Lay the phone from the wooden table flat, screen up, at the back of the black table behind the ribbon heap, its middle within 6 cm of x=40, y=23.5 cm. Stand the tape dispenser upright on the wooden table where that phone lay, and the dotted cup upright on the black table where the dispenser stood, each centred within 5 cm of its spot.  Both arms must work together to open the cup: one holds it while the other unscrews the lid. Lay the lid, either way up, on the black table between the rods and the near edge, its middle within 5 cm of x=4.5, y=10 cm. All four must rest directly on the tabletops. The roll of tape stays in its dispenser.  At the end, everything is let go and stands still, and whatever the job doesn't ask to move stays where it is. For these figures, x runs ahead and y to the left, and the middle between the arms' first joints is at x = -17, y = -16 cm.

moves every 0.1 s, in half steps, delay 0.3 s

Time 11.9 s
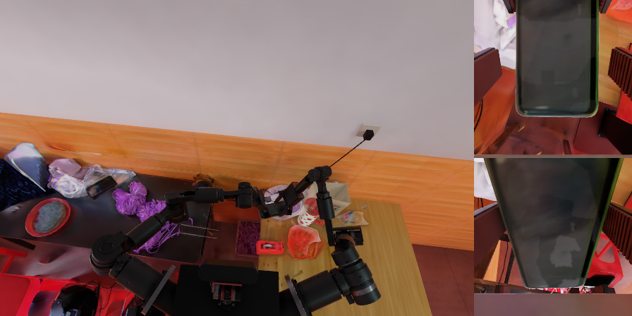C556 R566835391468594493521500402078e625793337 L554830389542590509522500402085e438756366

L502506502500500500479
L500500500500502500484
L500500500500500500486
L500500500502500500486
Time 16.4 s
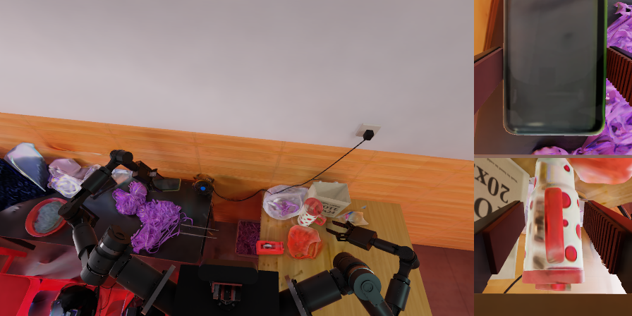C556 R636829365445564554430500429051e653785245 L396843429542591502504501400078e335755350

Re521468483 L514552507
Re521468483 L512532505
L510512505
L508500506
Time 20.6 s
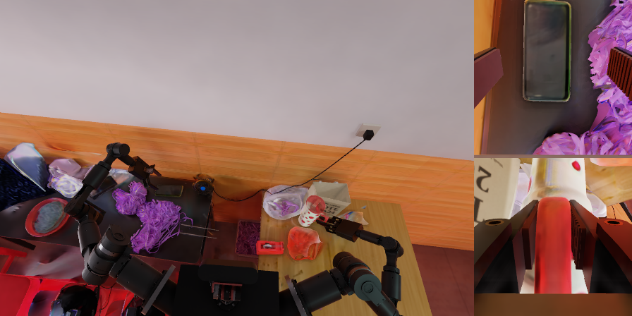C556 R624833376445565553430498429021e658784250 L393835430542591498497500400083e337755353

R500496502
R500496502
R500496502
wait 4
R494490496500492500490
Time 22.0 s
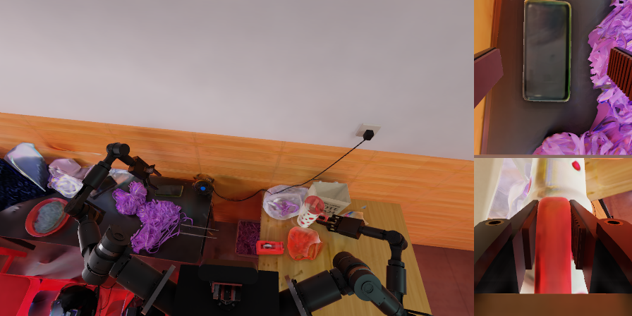C556 R620826373436565542444499417021e666780258 L393835430542591498497499400083e337755353

R382470507500456500490
R379490515502470500490
R377504521502480500490
R377512527502486500490
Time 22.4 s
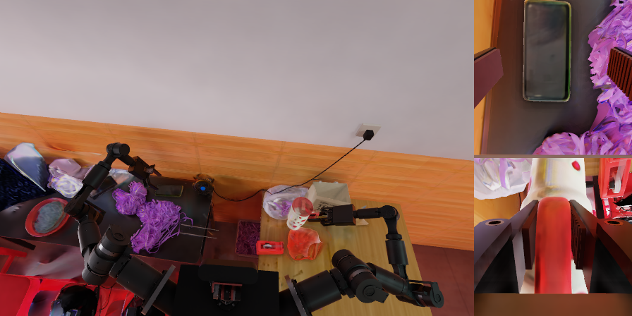C556 R601815371425564514481499402021e677774281 L393835430542591498497499400083e337755353

R379516527502488500490
R379516527502488500490e457524591 L508486496500508502460
R379516527500488500490e443530592 L515472491502518506460
R376514532502490500490 L531444484503534512461
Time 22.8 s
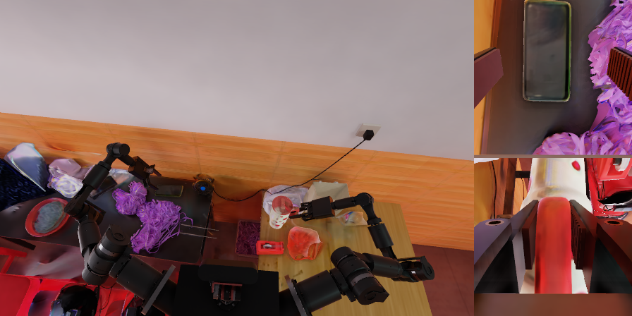C556 R577816376424564504494499400021e675775300 L393835430542591498497499400083e338754354

R376514532502490500490 L541420477503548518481
R376514530502492500490 L551406477507554520500
R373512528502494502490 L553404477509556519505
R373512522 L555404475511556517500
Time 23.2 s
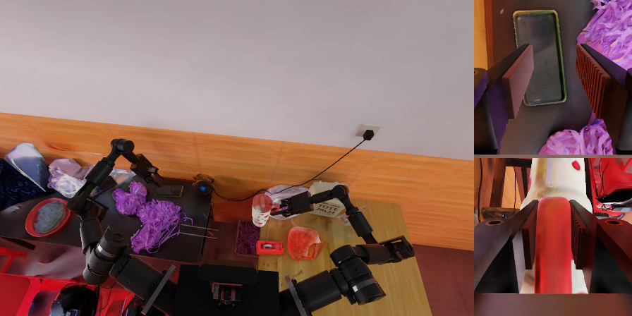C556 R553821381424565498501499400021e665779317 L397828427536593492480499402035e341752358

R373510520 L555404475513556517500
R373506514500506500490e402536534 L553408475515556517500
R370504510500512500490e401538520 L553410475517556515500
R368500500502518502490 L551420477517556513500e552480531
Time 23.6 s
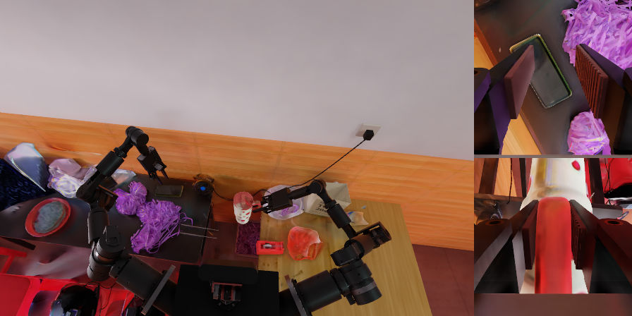C556 R529825387424565497504499400021e649784330 L407809421518597487443499418036e351745368

R370498496502522502490 L549430479519556511500e550484527
R371496494504526502490 L549448479519556509500
R369496494504530502490 L545458477520556507500
R370496504504526500490e359540462 L543474479520556505500
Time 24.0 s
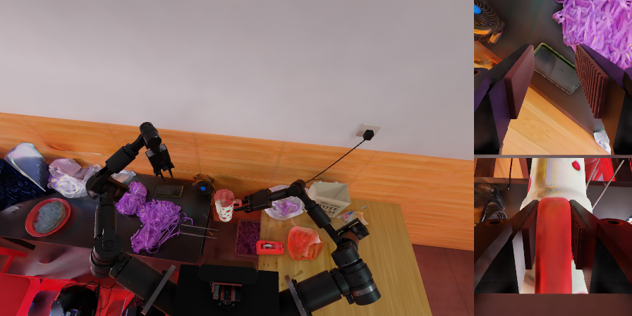C556 R503827389425566505492498400021e630791334 L417792415503600494415500447036e360739375

R371496516502522500490e339534454 L539486482520556505500
R378500539498518502490 L537500482520554503500
R387504555500512502490 L537508480520554499500
R401508560502506502490e390472505 L531514482518550497500
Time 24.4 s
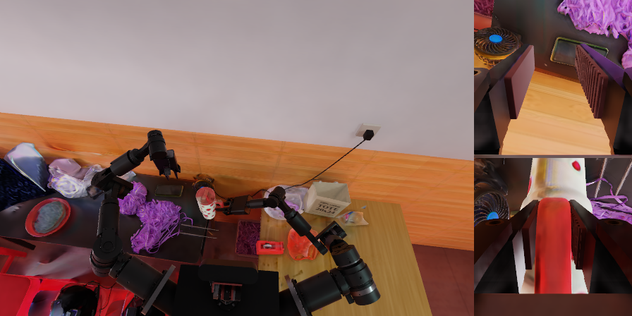C556 R478828390428566522471500404021e608798331 L426785411499600508401500486036e365737377

R409508554502504502490e402466508 L527514484516546497500
R434506534 L517520489510528497500e487530487
R457502519 L508526494504512498500e491532489
R480500507 L504518498
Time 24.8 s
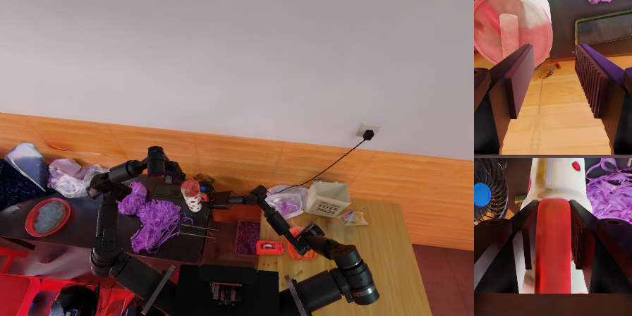C556 R458830401429565528464501407021e584796329 L434786407505598521403500525036e363740376

R492496502 L500506500
R496496500
hold
hold
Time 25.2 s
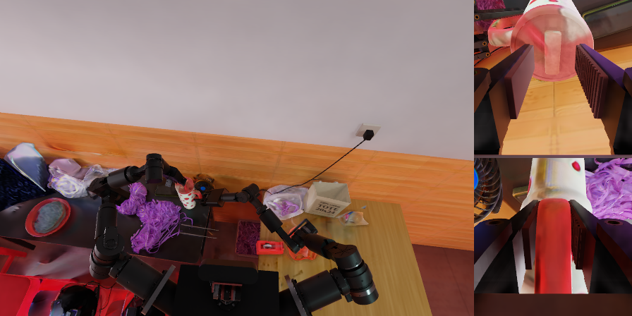C556 R450831405429565528463500407021e576792331 L435790406508597524406500534036e361745374

hold
L504516508500504500496
L509530515
L507540516500502500500
L505542514
L503538510
L502534506
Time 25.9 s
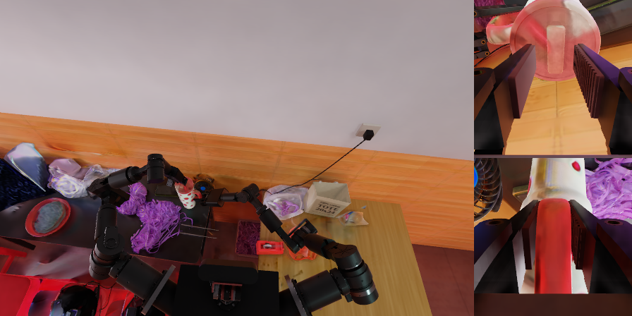C556 R450830405429565528463500407021e576792331 L436793408510597524407500536032e360746373

L502520502500502500475
L500506500500502500475
L498500500500500500483e506508500
L500500500500500500490e506508502
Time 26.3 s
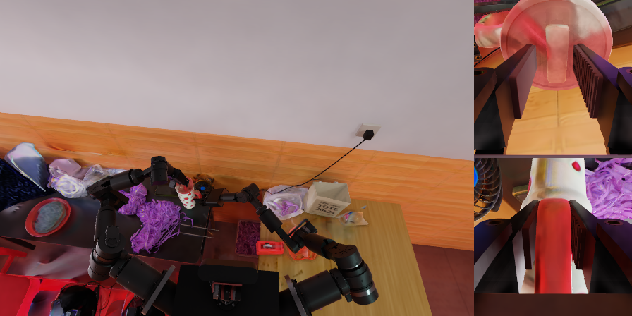C556 R450830405429565528463500407021e576792331 L437800410510597524407500537028e359749372

L502502500500500500490
L500500500500500500490
L500500500500490500490
L500500500500480500490
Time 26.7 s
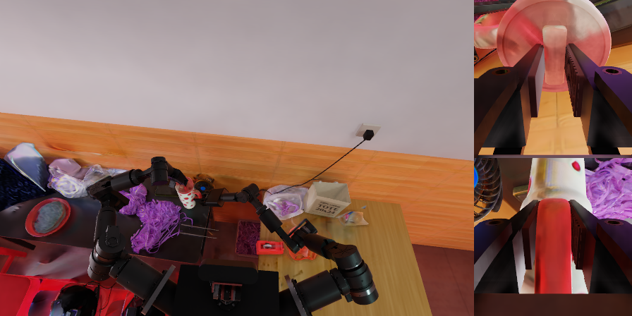C556 R450830405430565528463500407021e576792331 L437800410509597524407500537017e360750372

L502500498500458500490
L502500500500442500490
L504500500500428500490
L504498500500418500490
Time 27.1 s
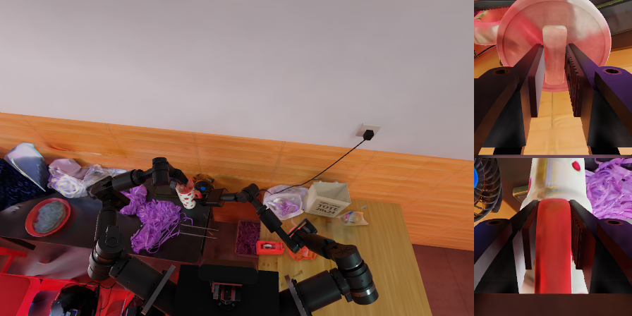C556 R450831405430565528463500407021e576792331 L437801410507597525404500527017e362750373

L506498500500414502490
L506498500498412502490e589512517
L506498500498416500490e583512511
L506500498500418500490
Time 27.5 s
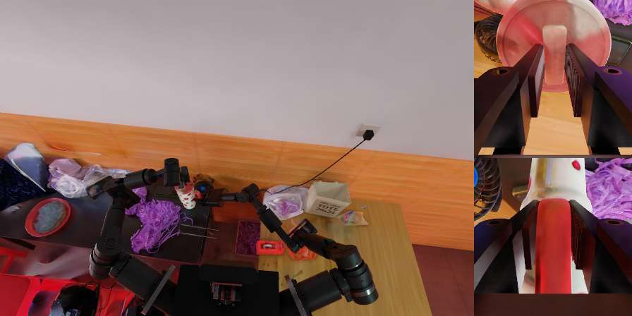C556 R450830405429565528463501407021e576792331 L437801410493597525405501469017e374751377

L506500498500426500490
L504498500498436500490
L502498500498456500490
L504500500498472500490
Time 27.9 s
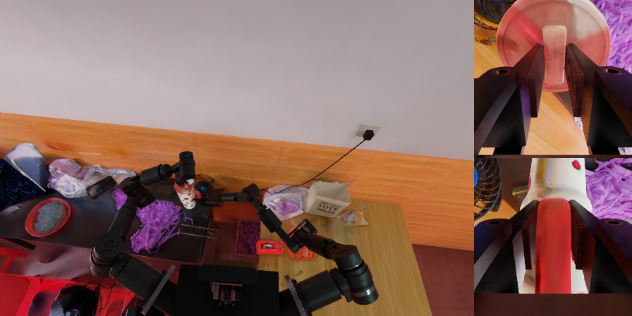C556 R450830405429565528463501407021e576792331 L437800411479597515442501419017e389752379

L502492500500486500490
L502482498
L502486498
L500496500
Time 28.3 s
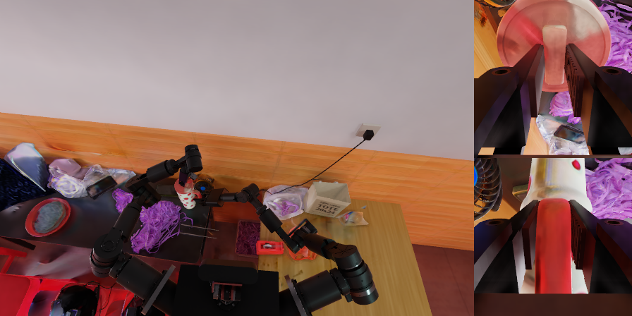C556 R450830405429565528463500407021e576792331 L437800411475597508468500405017e395752380

hold
hold
R502514500 L502482498
R500528500500498502490 L502466500
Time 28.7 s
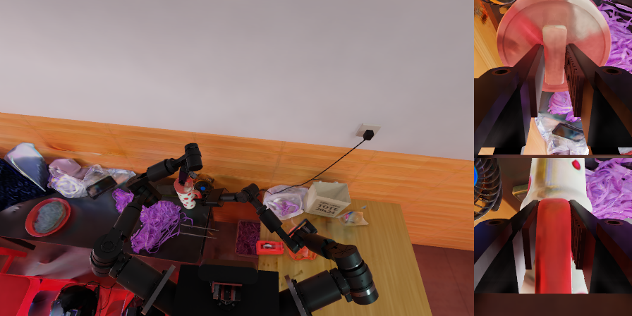C556 R450830405429565528463500407021e576792331 L437798411475597508469500405017e395750380

R500534500 L499454488500496500490
R502534500500500502490 L497448476500492500490
R502528500 L490468438500480500490
R502524498e516500507 L484492405500468500490e492512496
R502514498498500500527e515498513 L487526387498466500490e483530491
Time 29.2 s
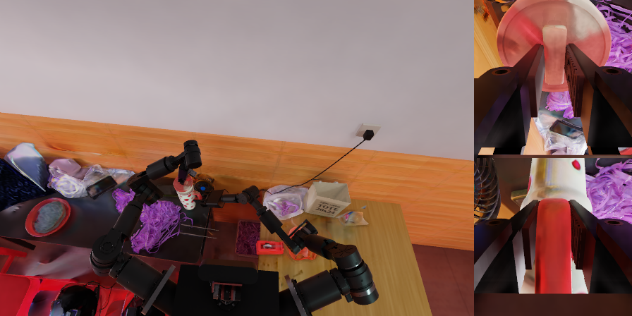C556 R450835405428564528464500407021e577793330 L437791409476597507471500404017e397748381

R502506500500500500527 L489548382498464502490
R502506500500500498523 L495574388498468502490
R502506500500500498506 L502592398498472500490e472558474
R510498495 L506604407498472500490e462550474
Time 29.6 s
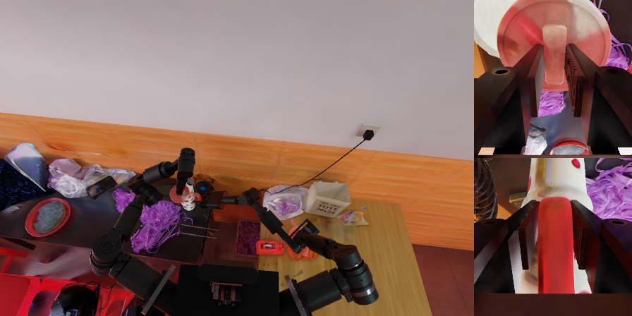C556 R449837405427562528463500407033e579793331 L435791390475597502497501400017e396752380

R516494493 L503608418498474502490
R531478488 L507612419498474500490
R547466483 L511614419498474500490
R559458478 L511616421498474500490
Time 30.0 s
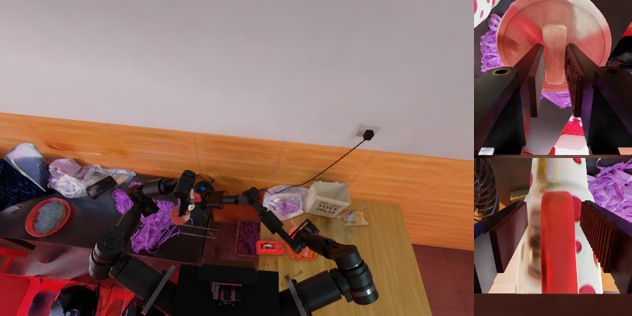C556 R450836405427562529463500407046e580793331 L436810370475597495520500402017e392764374

R563452476 L511616423498474502490
R561456478 L510616429500474502490
R555460483e512522469 L512618435500476500490
R539474488e492520462 L506600460498486500490
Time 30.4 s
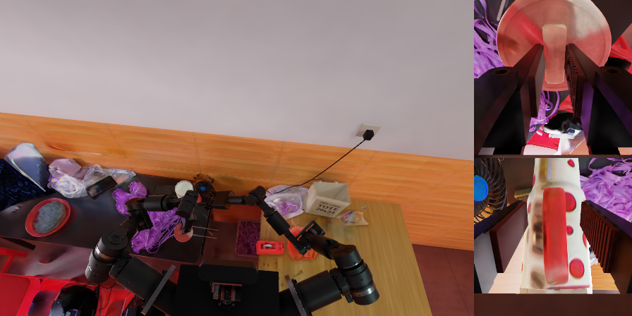C556 R459828401427563528463500407046e586796329 L438833355477597490540500408017e388778365

R523484491 L499580482498494502490e486532461
R512494495 L498552496e492522472
R504500498 L498534496
R502504500e489504489 L498516498
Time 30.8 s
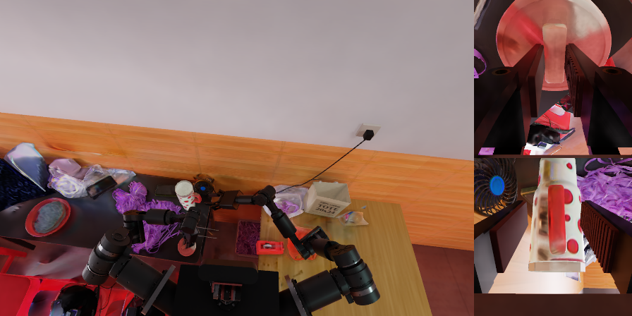C556 R468821398427563529463500407046e590799326 L441853344479597486552499414017e384787355

R502504500e489504489 L498506500
hold
hold
hold
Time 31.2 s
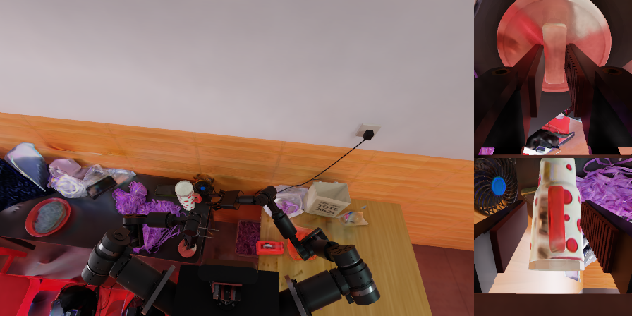C556 R469820397427563529463500407046e589800325 L441860344478597486553500415017e383790352

L500500500500500500526
L500498500500500500526
L500498500500500500523
L500496500500500500506
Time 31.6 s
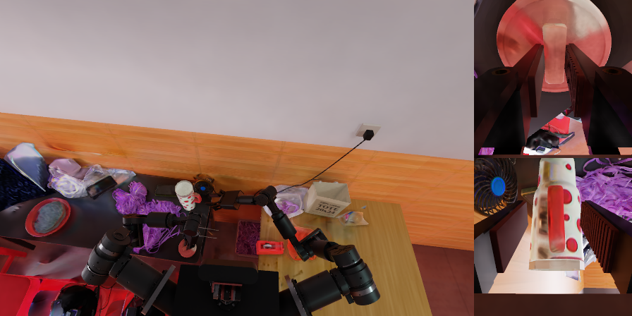C556 R469820397427563529463500407046e589800324 L441860344478597486553500415018e383790352

L504480504
L506462508
L517426513
L525398517e559492520
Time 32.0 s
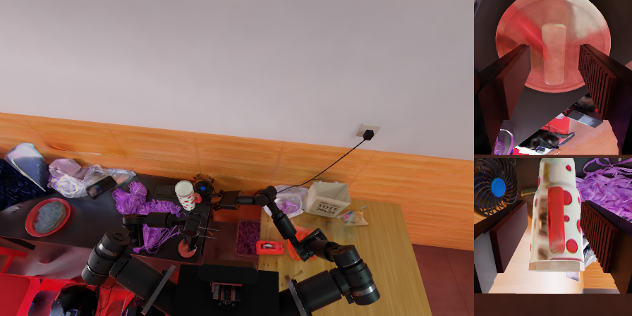C556 R469820397428563529463500407046e589800324 L441860344478597486552500415042e384789352

L525414515e555494515
L521442509
L512472505
L504490504
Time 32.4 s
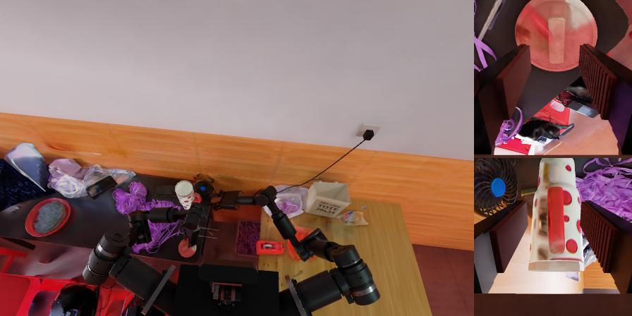C556 R469820397428563528463500407046e589800324 L444845346478597486552500415042e391788356

hold
hold
hold
hold
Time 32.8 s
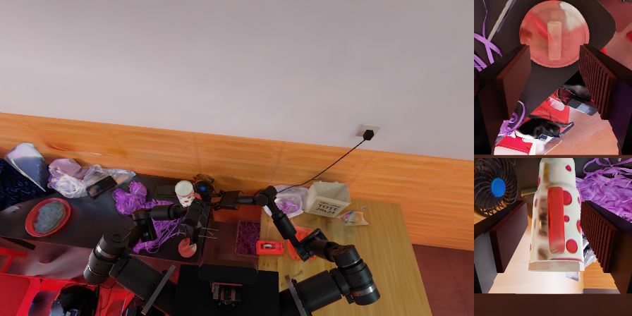C556 R469820397428563529463500407046e589800324 L446839347479597486552499414042e395787357

hold
hold
hold
hold
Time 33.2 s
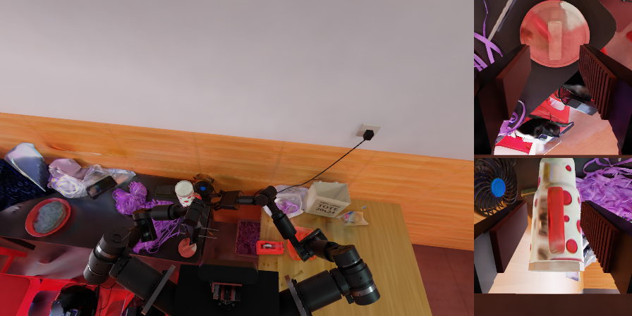C556 R469820397428563529463500407046e589800324 L446839347478597486552500414042e395787357

hold
hold
hold
hold
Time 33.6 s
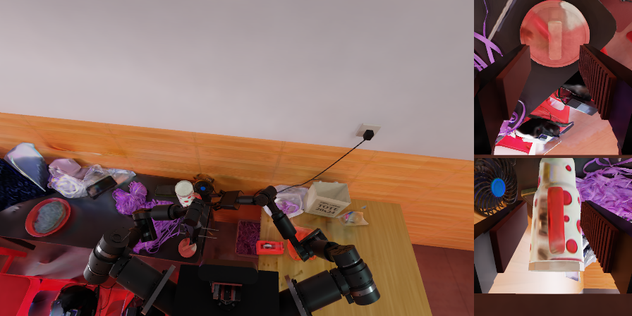C556 R469820397428563529463500407046e589800324 L446839347478597486552500415042e395787357

done
